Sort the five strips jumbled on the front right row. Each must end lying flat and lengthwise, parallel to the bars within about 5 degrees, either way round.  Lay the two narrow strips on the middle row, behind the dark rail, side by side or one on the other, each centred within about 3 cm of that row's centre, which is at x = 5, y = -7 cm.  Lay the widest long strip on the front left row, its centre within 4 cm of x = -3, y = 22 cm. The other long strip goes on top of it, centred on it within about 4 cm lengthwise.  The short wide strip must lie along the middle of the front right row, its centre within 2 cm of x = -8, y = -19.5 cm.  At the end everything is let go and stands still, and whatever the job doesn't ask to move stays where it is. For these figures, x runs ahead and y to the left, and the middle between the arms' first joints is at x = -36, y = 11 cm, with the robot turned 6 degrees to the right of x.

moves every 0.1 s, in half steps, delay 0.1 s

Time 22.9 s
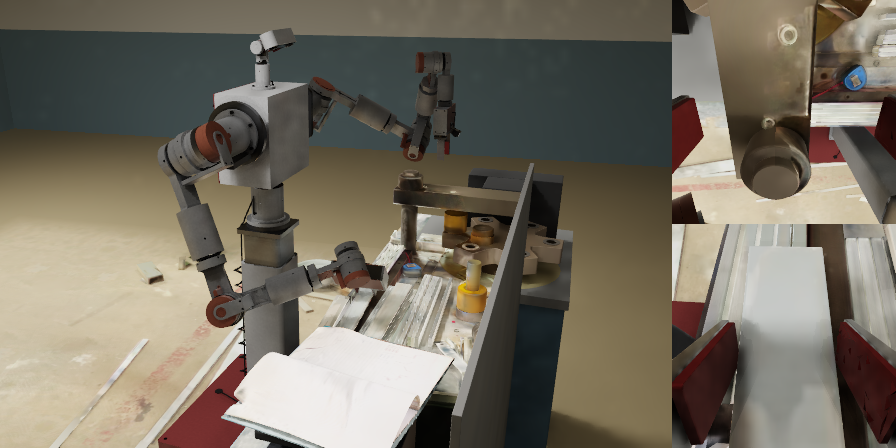C520 R522712692520570569596500472048e434690621 L588635784502600497467498406084e574622833

R527498592
R527498599
R529498598500502500490
R529498598
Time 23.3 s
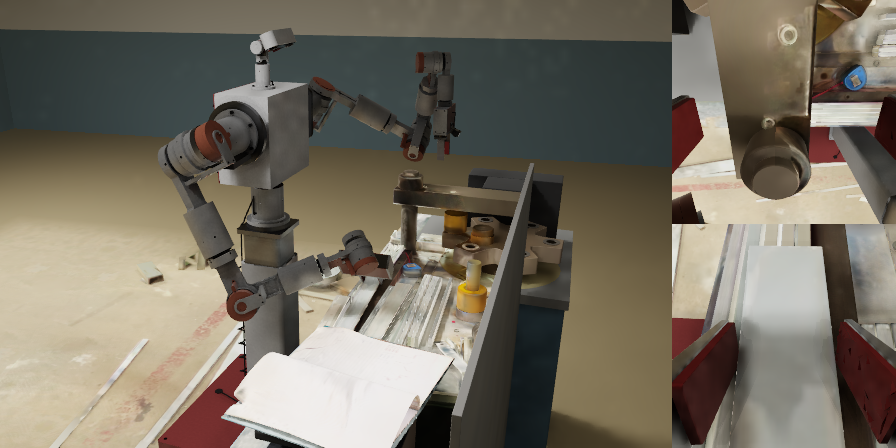C520 R529712714521570568596500471048e442689634 L588635784502600497467498406084e574622833

R527498599502502499490
R529498598
R529498598500502500490
R529496598500504500490
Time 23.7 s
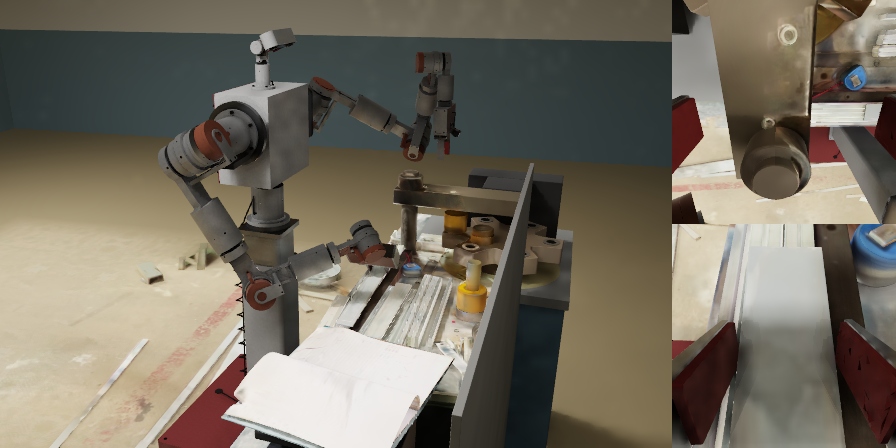C520 R534713732522570568595500469048e448687647 L588635784502600497467498406084e574622833

R527496599
R527498599e545472543
R529498598500502500490e550468539
R527498588
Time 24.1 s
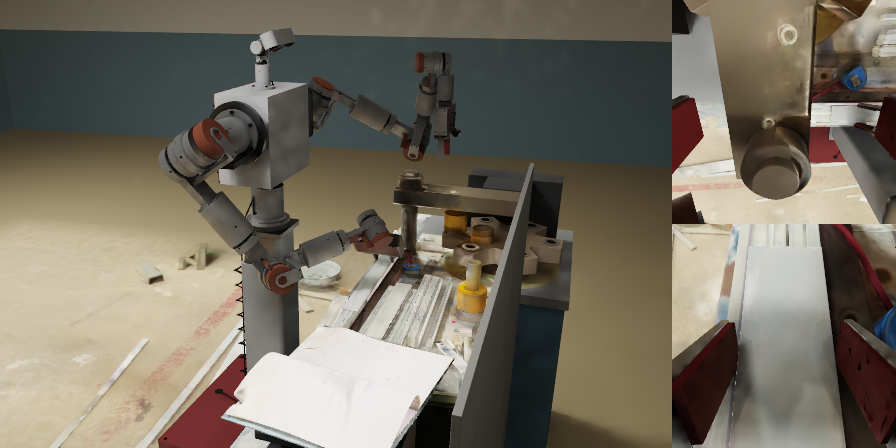C520 R541713756523570568594501467048e457681660 L588635784502600497467498406084e574622833

R523498581
R517498564500502500490
R512498545e531478510
R507500521e527488486
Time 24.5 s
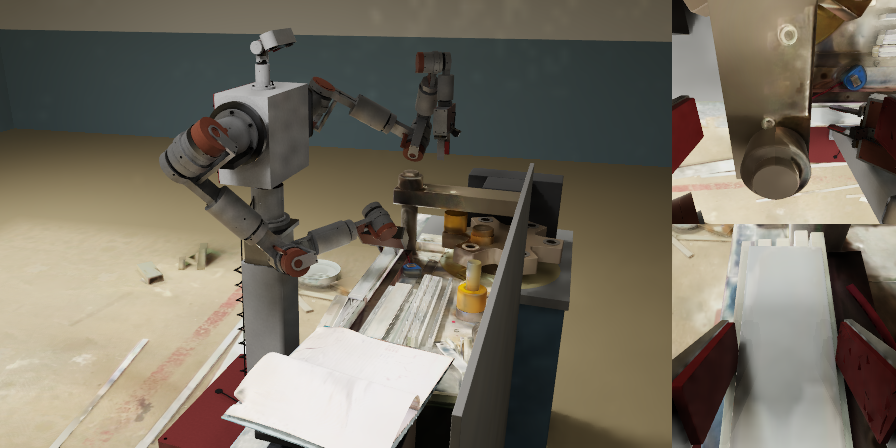C520 R545713768524570568594501466048e462676668 L588635784502600497467498406084e574622833

R504502505
hold
hold
hold
